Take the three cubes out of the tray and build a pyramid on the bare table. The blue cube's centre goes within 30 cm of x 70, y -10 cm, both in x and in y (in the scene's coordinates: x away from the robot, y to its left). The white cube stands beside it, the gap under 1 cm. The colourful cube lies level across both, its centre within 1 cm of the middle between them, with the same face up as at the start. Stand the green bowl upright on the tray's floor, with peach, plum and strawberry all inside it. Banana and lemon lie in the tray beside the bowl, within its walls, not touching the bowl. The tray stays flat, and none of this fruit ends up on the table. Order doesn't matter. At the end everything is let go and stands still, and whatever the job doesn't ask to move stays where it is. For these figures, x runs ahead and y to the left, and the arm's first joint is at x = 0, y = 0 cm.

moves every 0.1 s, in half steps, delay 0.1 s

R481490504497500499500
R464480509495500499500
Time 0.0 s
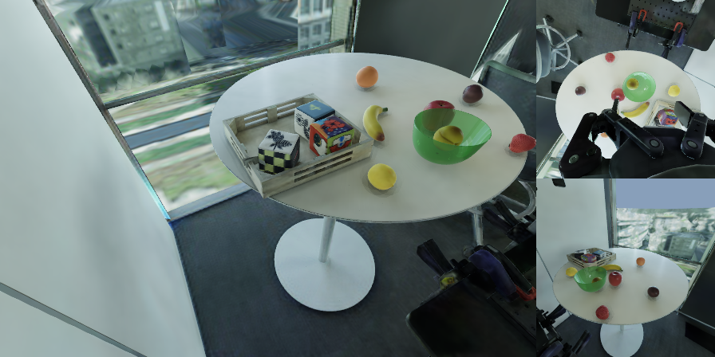C545 R619520362493599509424500435088e657460241

R413478541499502498500
R366478572501504502500
R333484591500506500500
R319494602497506499500
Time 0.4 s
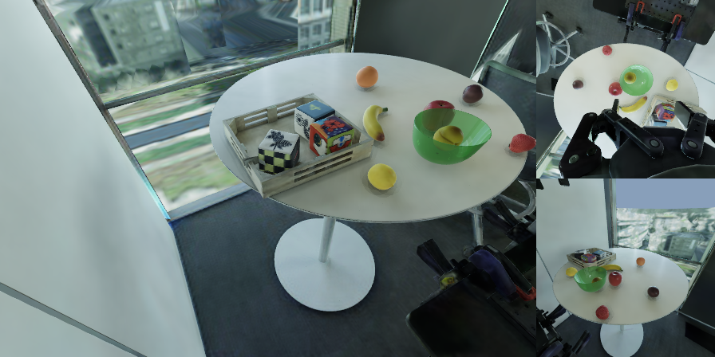C545 R605517367493599511424502436088e653457248

R318498600492506498500
R318498597489506497500
R323496593489506497500
R325494589486508496500
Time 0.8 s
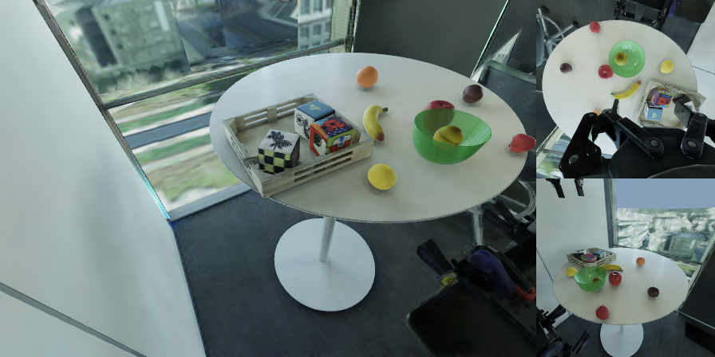C545 R577518379496600508423502437088e641451269

R323494590488508495500
R322492588488508495500
R323512590489506497500
R326530591491506496500
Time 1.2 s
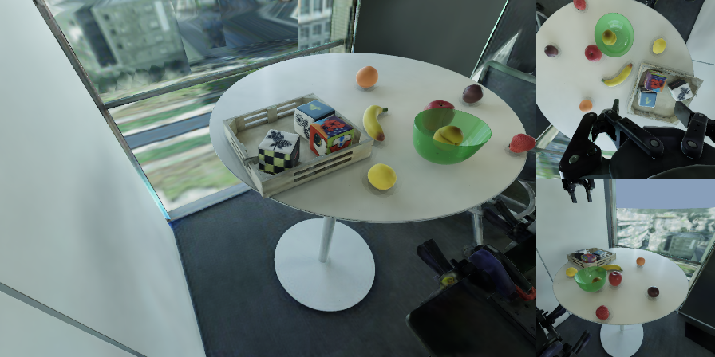C545 R555519389496600506421501438088e628451287

R338570591495508499500
R349600591497508499500
R378632581499508498500
R400650571501506497500
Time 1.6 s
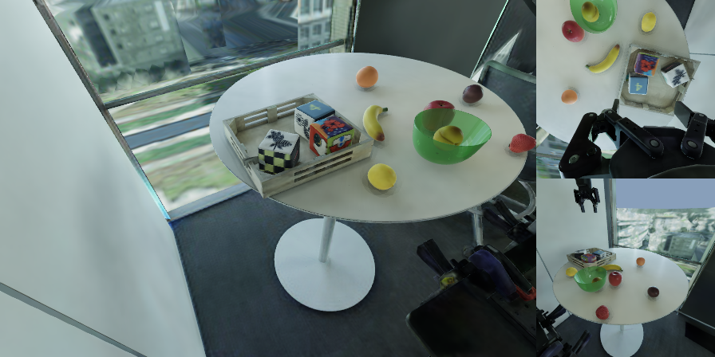C545 R533532399496600503420498440088e615458304

R426662556501506497500
R443666544501506497500
R457666534502506496500
R468664528502506496500
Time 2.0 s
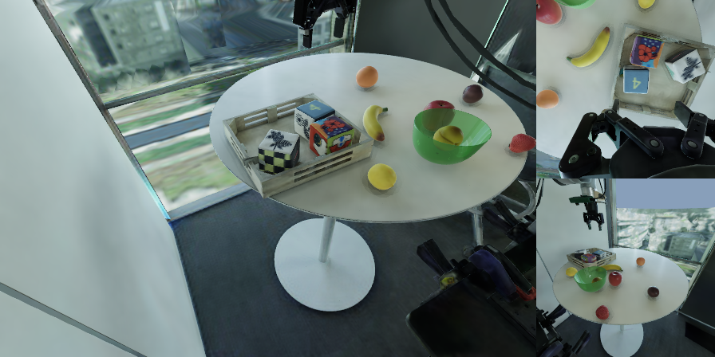C545 R524559405497600501419498441088e605468315

R477650520502506496500
R486636515502506496500
R496606509502504496500
R505580504501504495500
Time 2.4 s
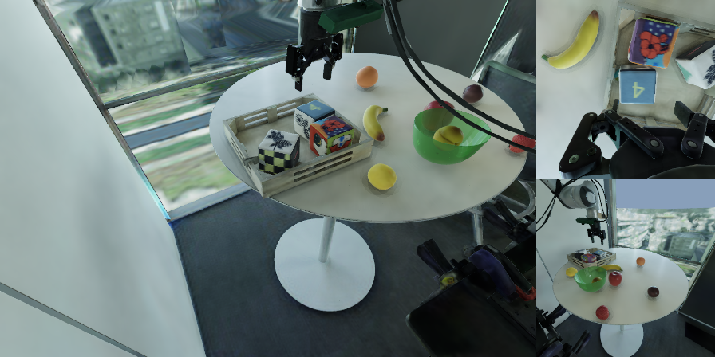C545 R522582406498600499418498443088e600475322

R506542503502504496500
R505516504504504495500
R502498508505502497500
R502494508505502497500
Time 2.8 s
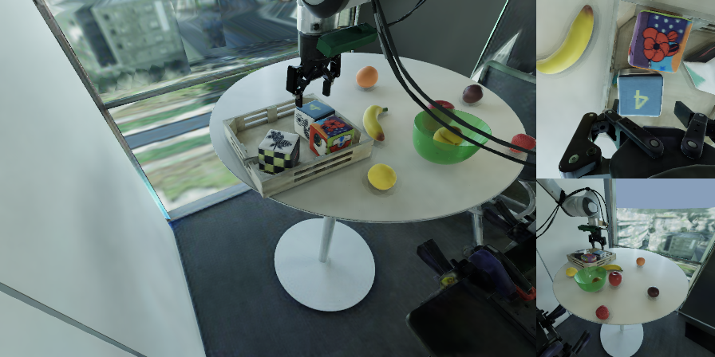C545 R522588405499600498418498443088e598478324

R502492508505502497500
R502492508505502497500
R501492509
R500494504
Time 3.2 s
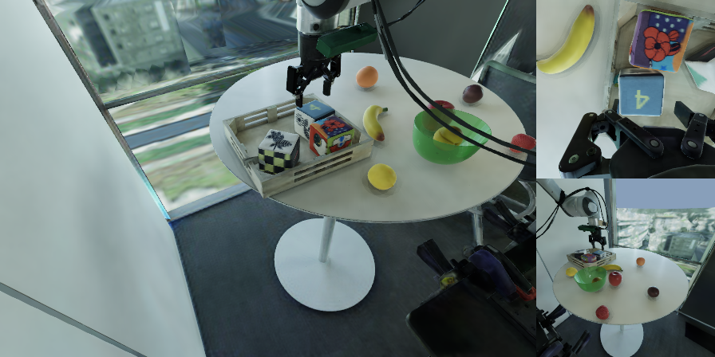C545 R522588406500600499417500444088e598478323

R499494503
R501496502
hold
hold
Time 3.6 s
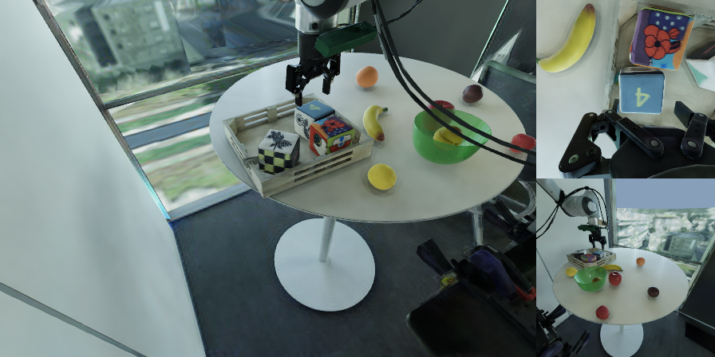C545 R522587406501600500417500444088e598478323

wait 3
R508500493500496500500
R517500490500492500500
R517500490500492500500
R515500489498492501500
R513500490499492503500
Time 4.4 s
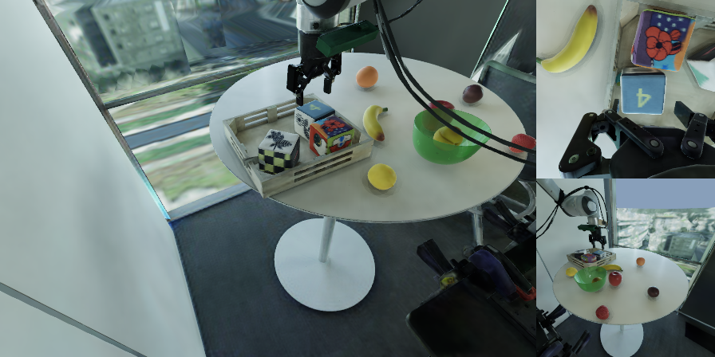C545 R523587406501600500417501444088e598477323

R510502494499492503500
R510502494499494503500
R510502494498494501500
R509500495
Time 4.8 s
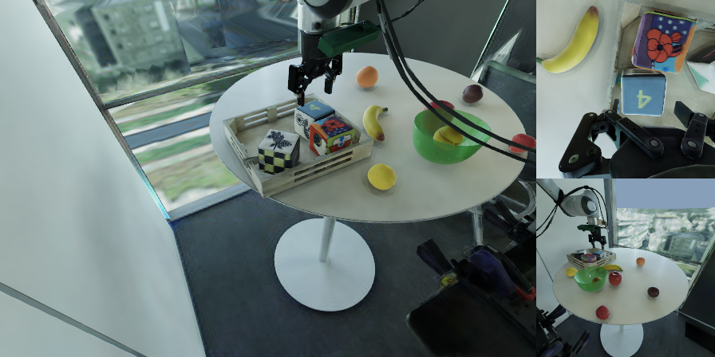C545 R524587406501600501418501442088e599476322

R504500495
hold
R495500496
R494500497
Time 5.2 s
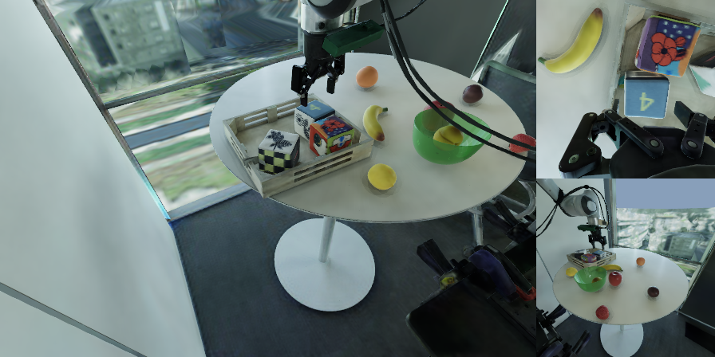C545 R525587405501600500419501441088e599476322

R495500499
hold
hold
hold
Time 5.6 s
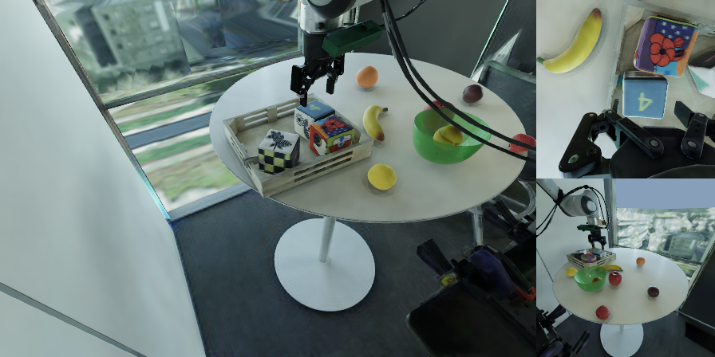C545 R525587405501600500419501441088e599476322

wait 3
R493508504501500502500
R492516509502500503500
R492528509
R494540506
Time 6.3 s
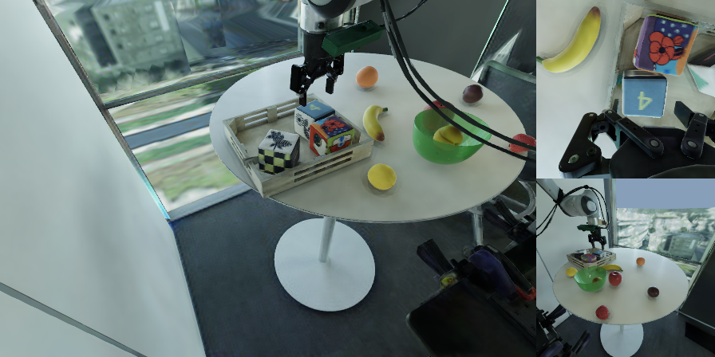C545 R524587406500600501419500441088e599476322

R496552505
R496556505
R500554500
R505550497499498498500
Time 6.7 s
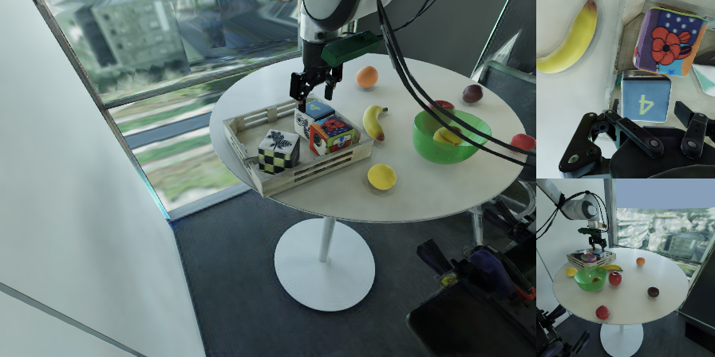C545 R524593406499600501419500441088e598478324

R505536497
R503524501
R499514503
R500510504
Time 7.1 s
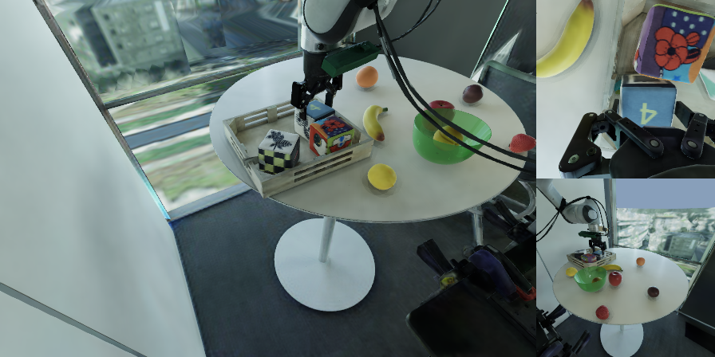C545 R525597405500600500419500441088e598479324

R500508504
R500508504
R500508504
R500508504
R500506504
R500504504
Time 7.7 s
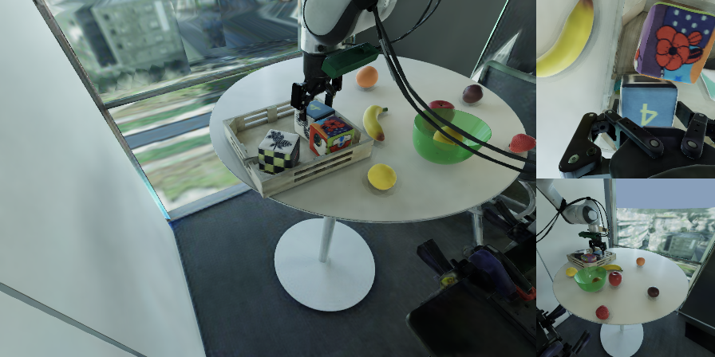C545 R525598405500600500420500441088e598479325

hold
R500498504
R500498504
R499498503
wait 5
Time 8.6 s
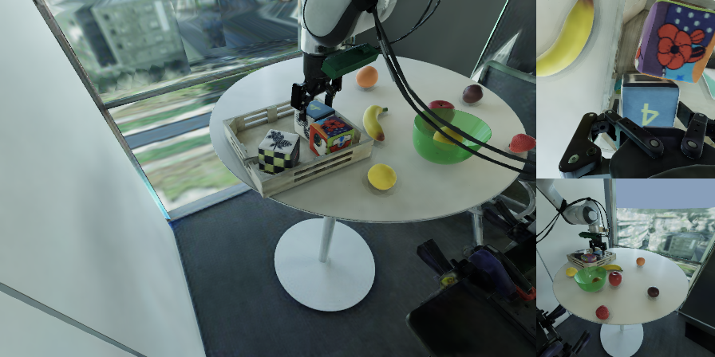C545 R525598405499600500420500441088e597479325

R502500499499500498460
R502498499499500498460
R502498499499500498460
R502498496498500497460
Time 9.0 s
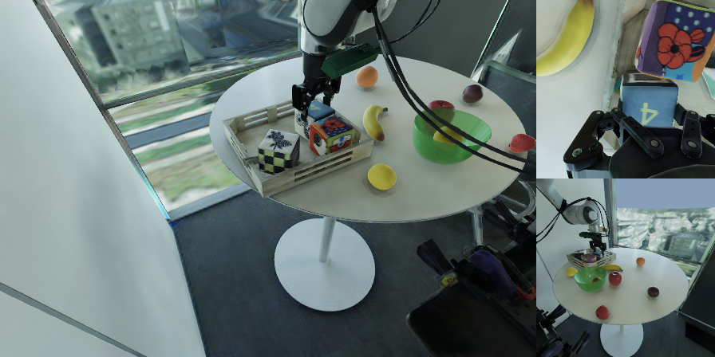C545 R524597406499600500420500441073e597479325

R504498495498500497460
R504496495498500497460
R507468492497500495460
R510442490495500496490
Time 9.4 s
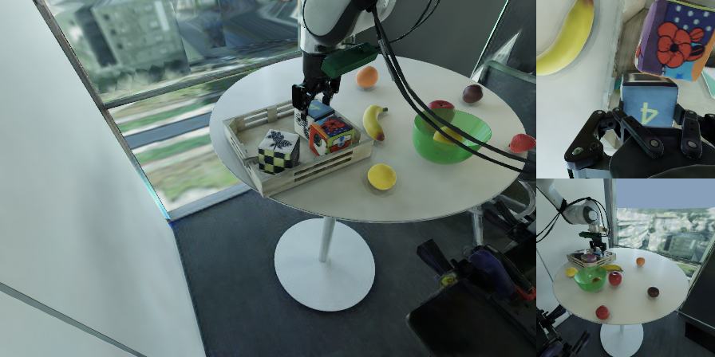C545 R524597406499600500420500441073e598479324

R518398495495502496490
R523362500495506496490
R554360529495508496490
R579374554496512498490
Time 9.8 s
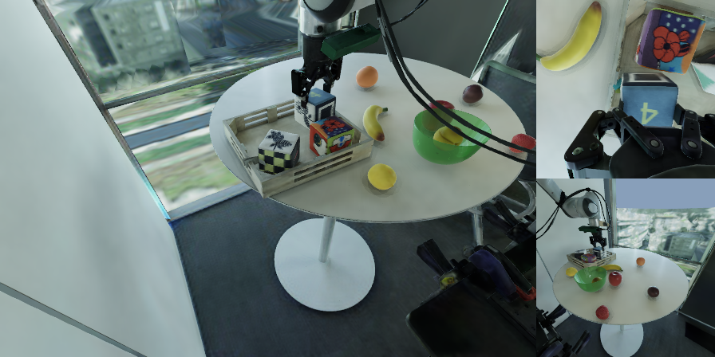C545 R525583408501600501419501442067e600476323

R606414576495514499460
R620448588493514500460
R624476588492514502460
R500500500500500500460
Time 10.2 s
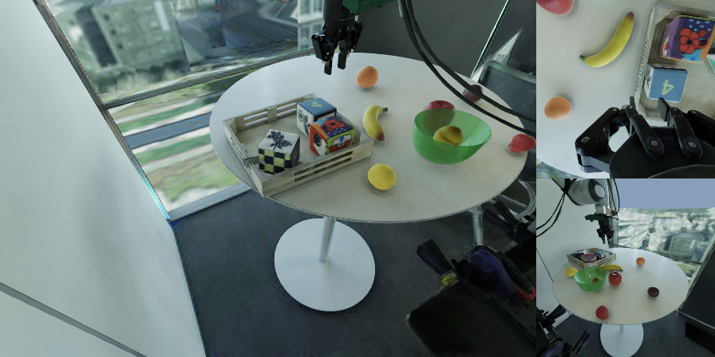C545 R544571424503600502415503448027e604474324

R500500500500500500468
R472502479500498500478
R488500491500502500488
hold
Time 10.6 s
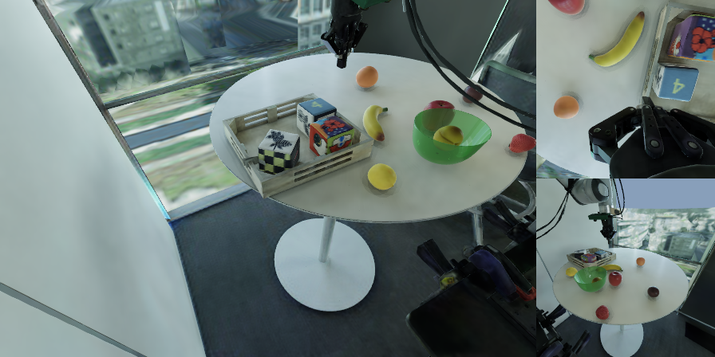C545 R542572423503600502416503446000e605474324

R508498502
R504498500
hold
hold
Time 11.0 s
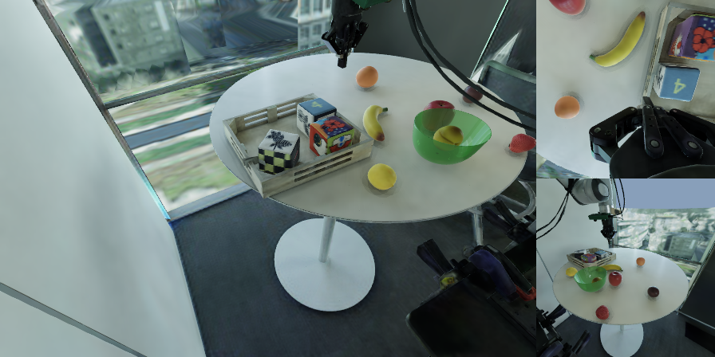C545 R543572423503600502416504446000e605474324

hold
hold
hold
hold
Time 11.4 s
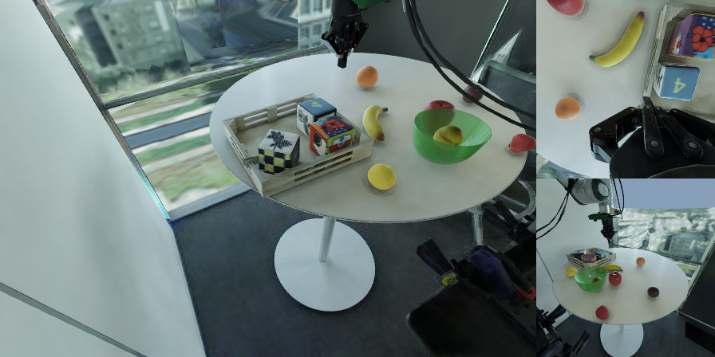C545 R543572423503600502415504448000e605474324

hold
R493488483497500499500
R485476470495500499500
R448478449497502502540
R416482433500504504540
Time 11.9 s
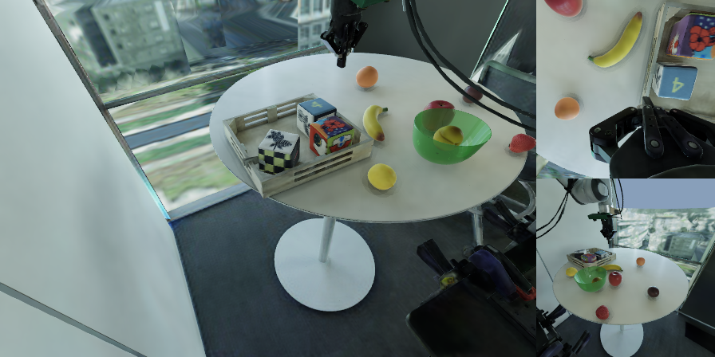C545 R540570422502600502415503448002e604474323

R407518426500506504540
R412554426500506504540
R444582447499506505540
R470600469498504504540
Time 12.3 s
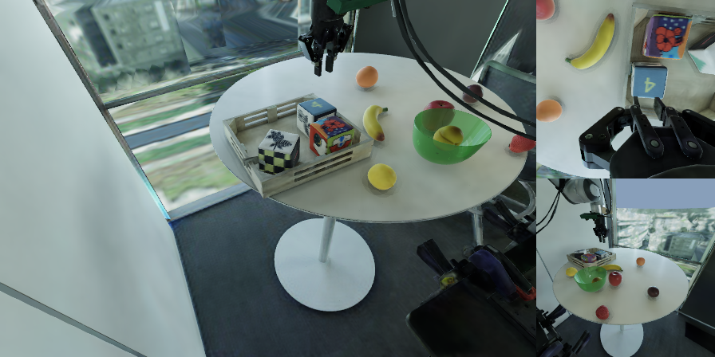C545 R527573411500600502413501450040e601474322

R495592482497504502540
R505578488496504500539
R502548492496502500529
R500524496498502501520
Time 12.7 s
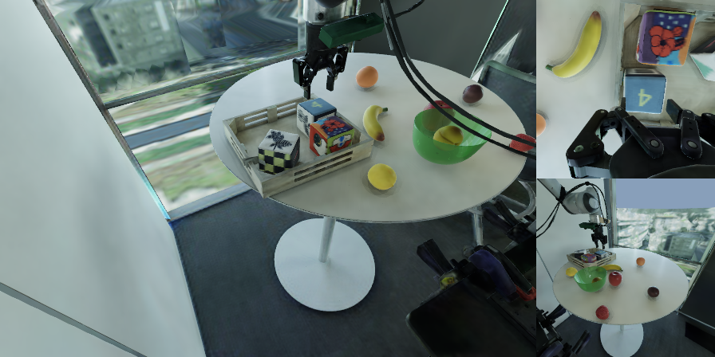C545 R527586409501600500412501452082e599476323

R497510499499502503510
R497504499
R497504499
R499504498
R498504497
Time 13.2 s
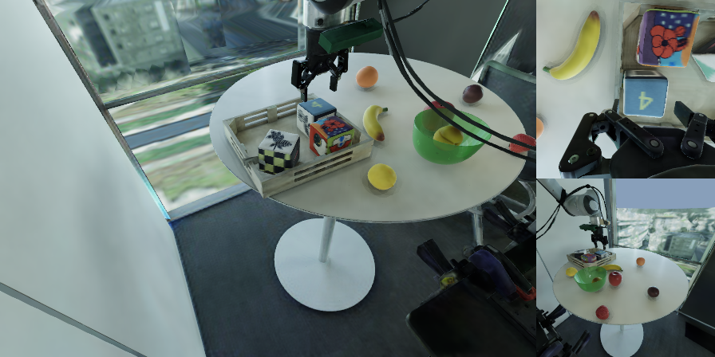C545 R526586409501600500412501452088e599477323

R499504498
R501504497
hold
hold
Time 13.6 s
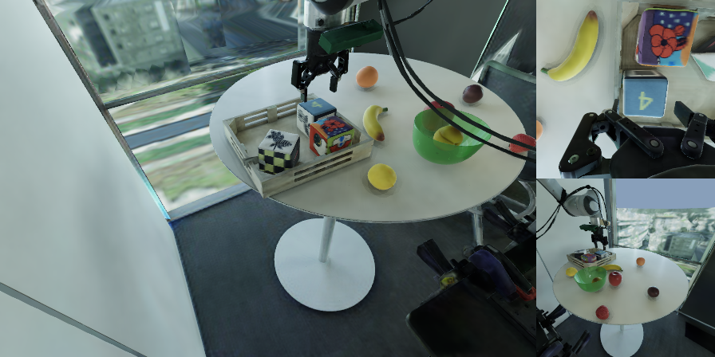C545 R526587409500600500412500453088e599477323

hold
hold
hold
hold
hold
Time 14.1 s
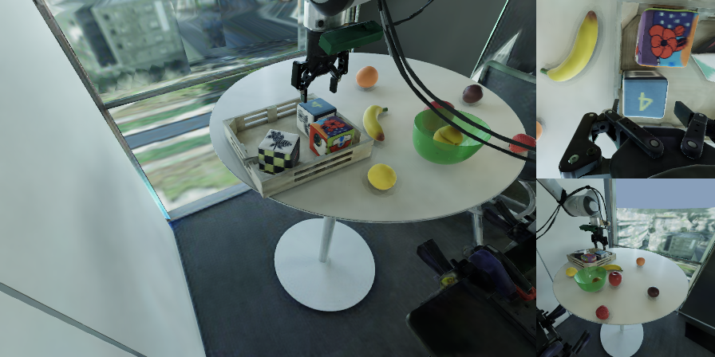C545 R526587409500600500412500453088e599477323

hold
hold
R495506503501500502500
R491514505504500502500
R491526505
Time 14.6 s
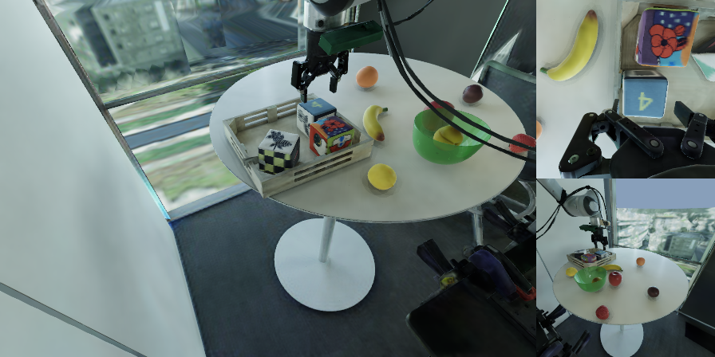C545 R526587409499600500412500453088e599477323

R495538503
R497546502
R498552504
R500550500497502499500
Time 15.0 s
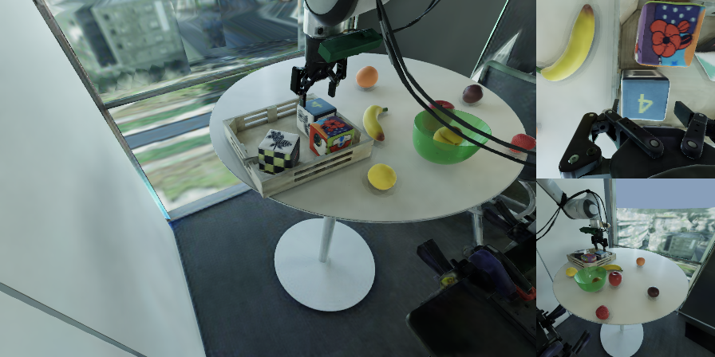C545 R526592409499600501412499452088e598478324

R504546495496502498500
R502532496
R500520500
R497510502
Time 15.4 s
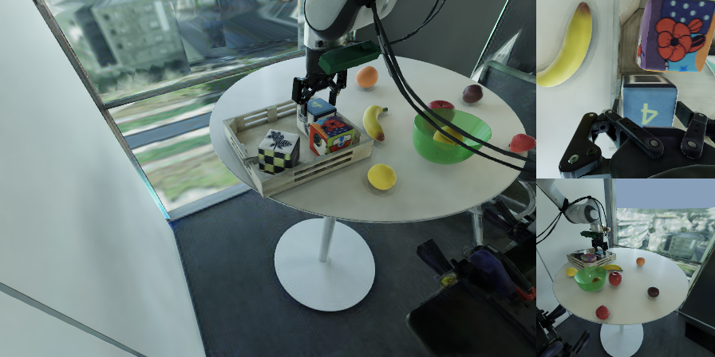C545 R527597408500600500412500453088e597480325

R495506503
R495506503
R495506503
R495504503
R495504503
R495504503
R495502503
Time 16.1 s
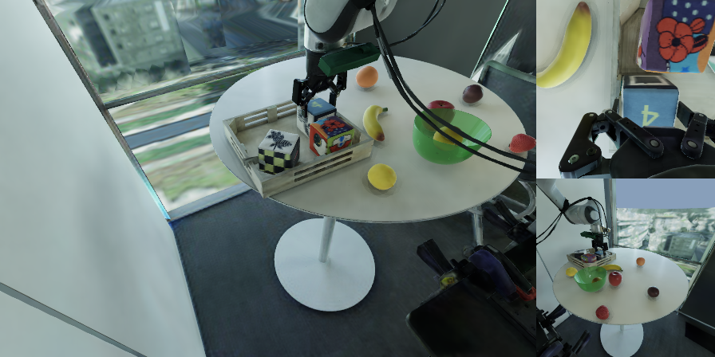C545 R527598408500600500412500453088e597480325

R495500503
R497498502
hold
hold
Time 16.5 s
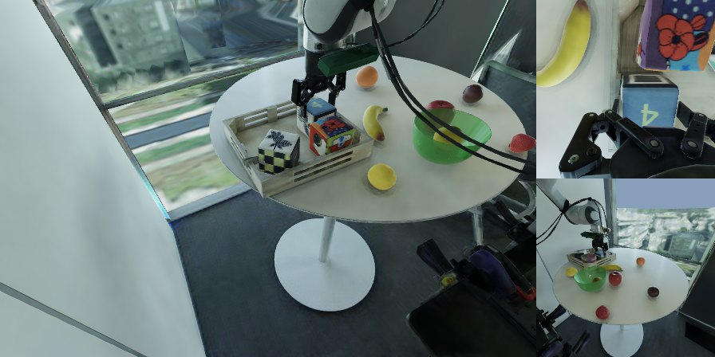C545 R526598409500600500412500453088e597481325

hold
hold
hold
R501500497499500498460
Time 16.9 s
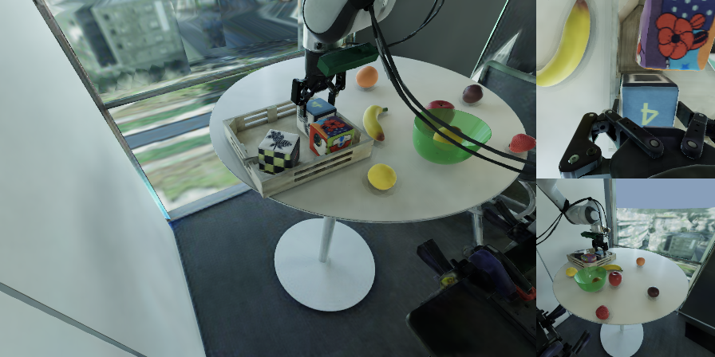C545 R526598409499600500412500453088e597481325

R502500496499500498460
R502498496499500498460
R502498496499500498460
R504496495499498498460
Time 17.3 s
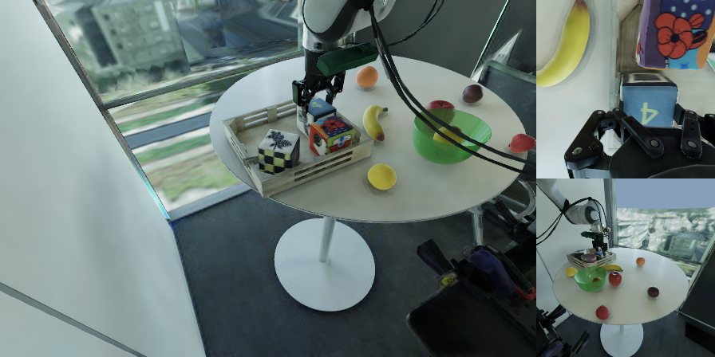C545 R526597409499600500412500453073e597481325

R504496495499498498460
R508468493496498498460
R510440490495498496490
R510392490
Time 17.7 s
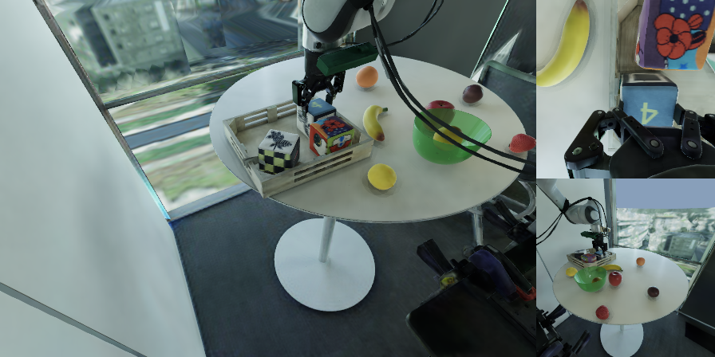C545 R526596408500600499412500453073e597480325

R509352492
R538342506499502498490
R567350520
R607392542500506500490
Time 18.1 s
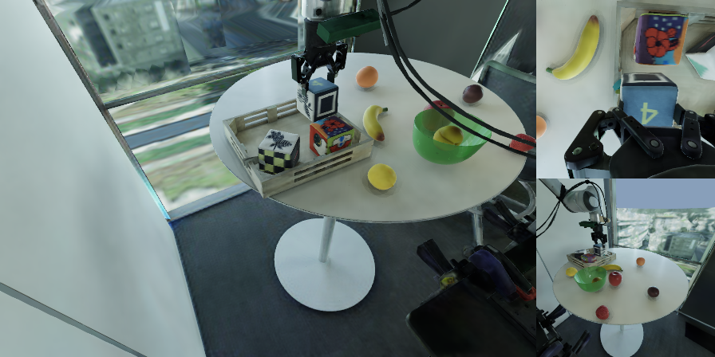C545 R527576410501600499411500454071e601475322

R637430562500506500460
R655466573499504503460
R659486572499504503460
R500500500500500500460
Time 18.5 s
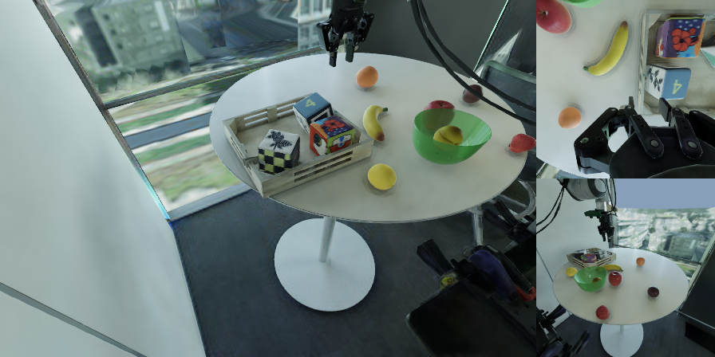C545 R547568422501600500408501460035e606471321

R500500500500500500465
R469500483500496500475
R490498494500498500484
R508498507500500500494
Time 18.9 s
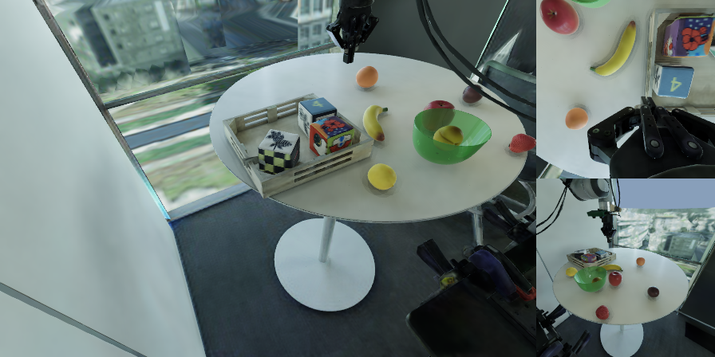C545 R545568421501600500409501459000e607471322

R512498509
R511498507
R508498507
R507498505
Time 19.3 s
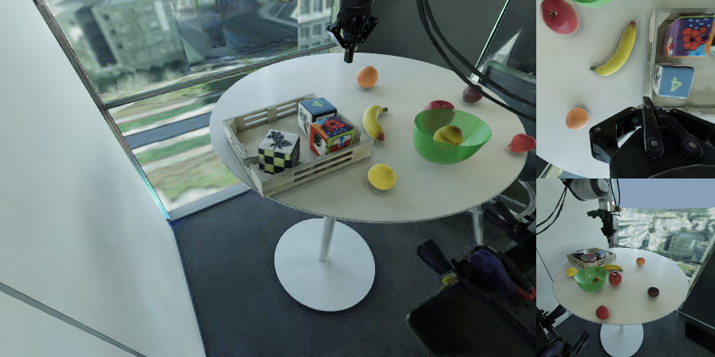C545 R546568422501600500408501460000e607471322

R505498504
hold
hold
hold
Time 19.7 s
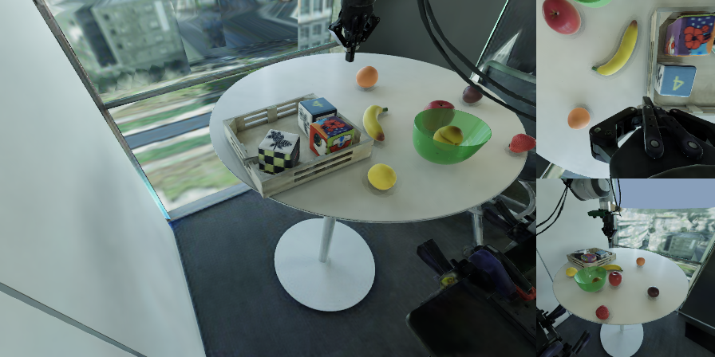C545 R547568422501600500408501460000e607471322

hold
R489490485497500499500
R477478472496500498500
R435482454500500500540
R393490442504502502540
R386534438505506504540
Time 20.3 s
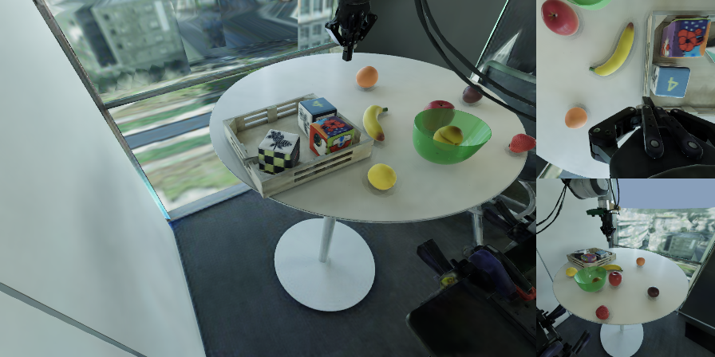C545 R541566418501600500409500459011e605471321

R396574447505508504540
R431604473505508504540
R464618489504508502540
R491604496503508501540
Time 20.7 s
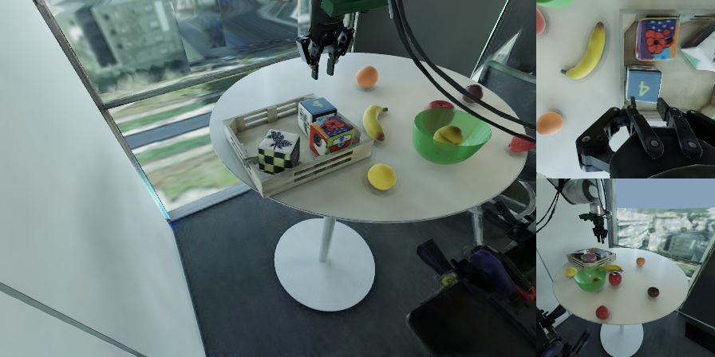C545 R527577411500600499408500460049e600474321

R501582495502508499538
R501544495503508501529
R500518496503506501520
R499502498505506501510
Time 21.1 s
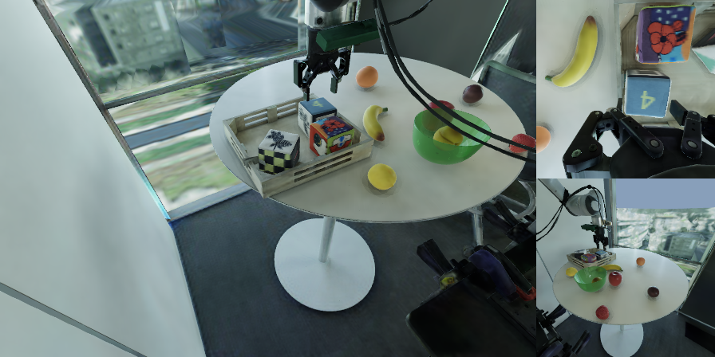C545 R528587410501600498408500461087e598478324

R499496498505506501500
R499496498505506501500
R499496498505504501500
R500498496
